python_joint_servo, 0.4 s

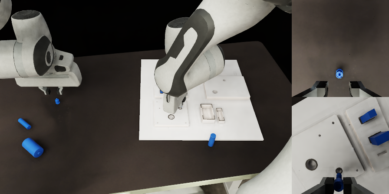R joints -1 25 9 -136 -19 154 14, 475 -171 52, -7 -8 -99, 84 -55 -1, 11. L joints 1 30 -2 -125 2 154 50, 555 246 60, -1 0 -100, -11 -99 0, 27. Camera -107 5 716, 68 -7 -73, -10 -99 0
right.servo_j([-0.016, 0.432, 0.160, -2.367, -0.338, 2.695, 0.242])
right.gripper.move(0.011)
left.servo_j([0.023, 0.522, -0.028, -2.178, 0.029, 2.688, 0.865])
left.gripper.move(0.027)

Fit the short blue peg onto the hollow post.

right.servo_j([-0.013, 0.427, 0.158, -2.370, -0.337, 2.694, 0.242])
right.gripper.move(0.000)
left.servo_j([0.021, 0.536, -0.027, -2.173, 0.026, 2.697, 0.868])
left.gripper.move(0.029)
